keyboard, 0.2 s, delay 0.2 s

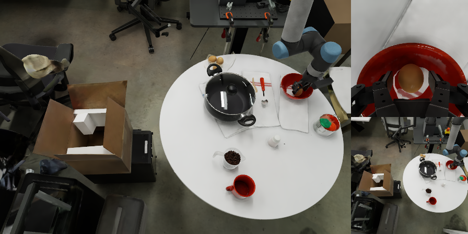R 644 1051 719, 0 100 0, -94 0 -33, 54. Camera 1106, 0 88 47, 100 0 0

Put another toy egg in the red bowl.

> a28 r34 s10 q2
